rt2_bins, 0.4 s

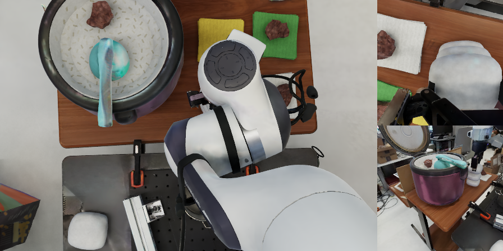R 455 -46 105, 2 -8 -100, -28 96 -9, 72. Camera 328 50 1003, 7 -2 -100, 0 -100 2

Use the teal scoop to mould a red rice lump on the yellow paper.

0 128 128 128 128 128 129 0
